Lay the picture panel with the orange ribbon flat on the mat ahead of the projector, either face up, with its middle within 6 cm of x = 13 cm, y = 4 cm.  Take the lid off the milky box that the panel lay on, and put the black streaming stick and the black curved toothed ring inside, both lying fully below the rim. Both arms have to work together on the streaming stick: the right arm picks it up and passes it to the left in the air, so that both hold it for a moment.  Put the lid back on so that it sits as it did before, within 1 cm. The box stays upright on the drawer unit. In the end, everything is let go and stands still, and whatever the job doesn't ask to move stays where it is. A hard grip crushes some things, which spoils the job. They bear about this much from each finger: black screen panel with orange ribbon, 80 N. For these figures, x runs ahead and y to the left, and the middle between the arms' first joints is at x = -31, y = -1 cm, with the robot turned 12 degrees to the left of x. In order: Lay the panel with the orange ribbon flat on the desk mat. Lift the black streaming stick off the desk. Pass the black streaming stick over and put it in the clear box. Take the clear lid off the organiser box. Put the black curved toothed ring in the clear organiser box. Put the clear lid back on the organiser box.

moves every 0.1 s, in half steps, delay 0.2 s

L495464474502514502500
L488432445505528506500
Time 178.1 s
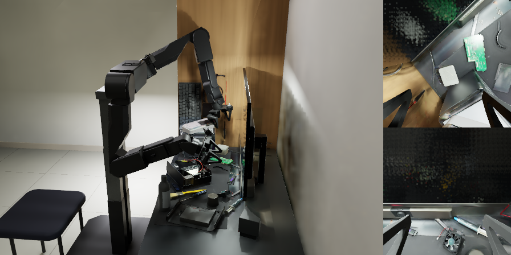C520 R530671620593535492491503400099e413684619 L542672731530595496427520434099e507549740

R502500504 L476414428505564507493e456428501
L460424428505596511493e460440517
L450446451502596520492
L463452474506602515500
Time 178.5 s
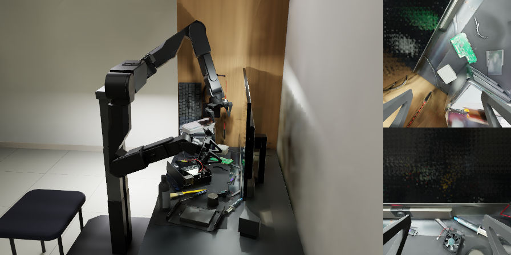C520 R530671620593535492491503400099e413684619 L533659720514598488402512484091e502541739

L494456483507594509495e490488517
L506462479509590507500e496498519
L511476475500562504494
L510492483500534502500
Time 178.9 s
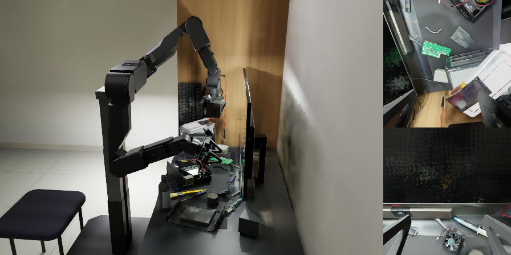C520 R530671620593535492491503400099e413684619 L527651718497600493414501552085e499537741

L501502490500518502500
L499506490e509512511
L499508492e508512513
L501508494
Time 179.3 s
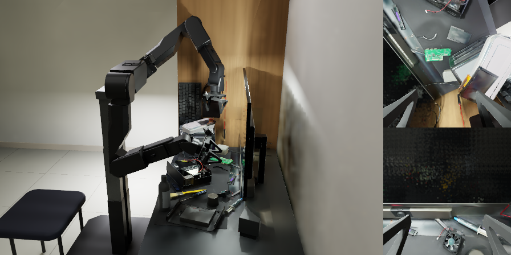C520 R530671620593535492491503400099e413684619 L528650717496600495421500561081e499537743

L502508498
L504506498
L502504498
hold
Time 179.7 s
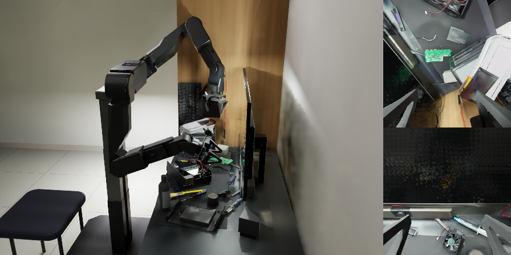C520 R530671620593535492491503400099e413684619 L528651717495600494421500561081e500538744

hold
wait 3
L499504506502502498500e499498494
L495516523509510491500e498494480
L483526544518520484500e494488460
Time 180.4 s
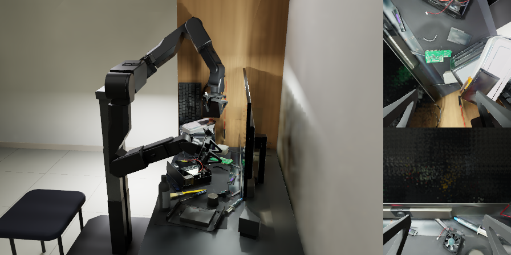C520 R530671620593535492491503400099e413684619 L529651716496600493421501562081e500538743

L459530563524530485500e487480437
L443518565524540485500e479472424
L435502568523540487500e473470423
L421496563517536494500e472474427
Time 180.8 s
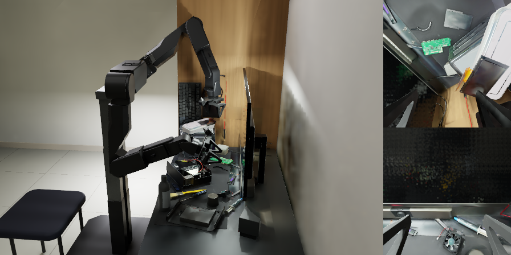C520 R530671620593535492491503400099e413684619 L526658727513599504439505579081e499537734

L418490554514530500500e472480435
L424484541510522503500e476482446
L450482524506512501500e480484464
L476486515506504501500e486488479
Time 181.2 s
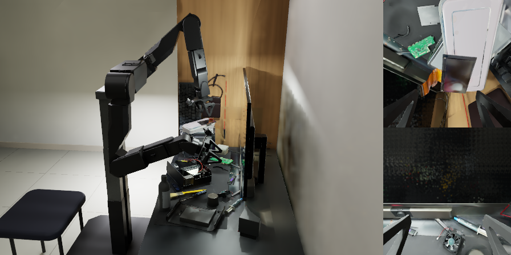C520 R530671620593535492491503400099e413684619 L513658735515599506455502590081e496534725

L495490507
L500490504
L500490504
L500490504
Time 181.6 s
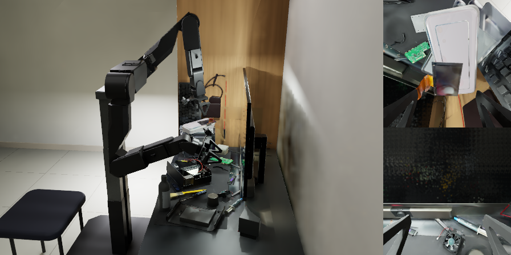C520 R530671620593535492491503400099e413684619 L511657736514599506456500590081e495533723

L500490504
L498490502
L498494502
hold
hold
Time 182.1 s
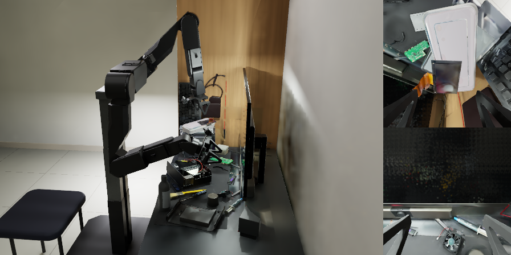C520 R530671620593535492491503400099e413684619 L511656737515599507457500590081e494533722

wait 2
L502524498500500498500
L504548498502502496500
L494570499e557560540
L490576497500502504500e560566554
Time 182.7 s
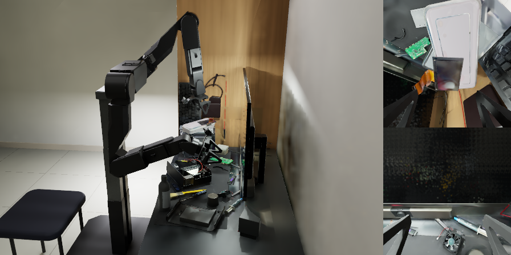C520 R530671620593535492491503400099e413684619 L513658737520598508457501590081e496535723

L500562486492498501500
L501552494
L503538494e526536553
L501528494e520526566
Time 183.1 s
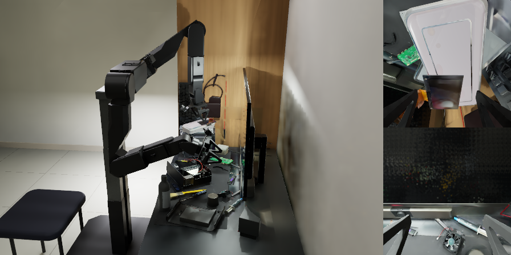C520 R530671620593535492491503400099e413684619 L511669737519598510458498591081e504544729

L503518490490494501500
L502512496
L499510494
L500510496
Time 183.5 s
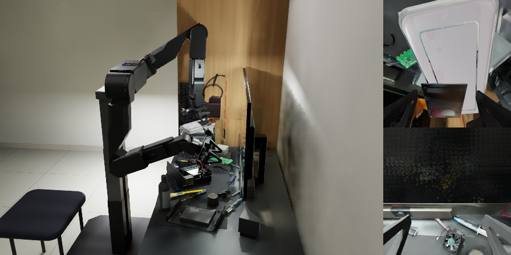C520 R530671620593535492491503400099e413684619 L512671737519598510459499591081e506547735

L500510496
L500510496
L500508498
L500506500
hold
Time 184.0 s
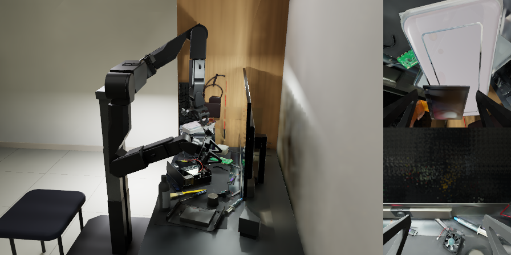C520 R530671620593535492491503400099e413684619 L512672736519598509459499591081e507548735

hold
hold
hold
L500500500500500500468
L500500500500500500468
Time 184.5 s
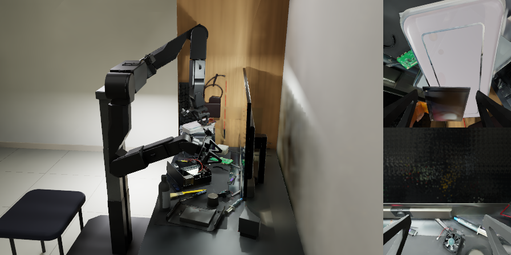C520 R530671620593535492491503400099e413684619 L512673736518598509458499591075e507548735

L500500500500500500482
L500500500500500500490
L500500500500500500490
L500500500500500500490
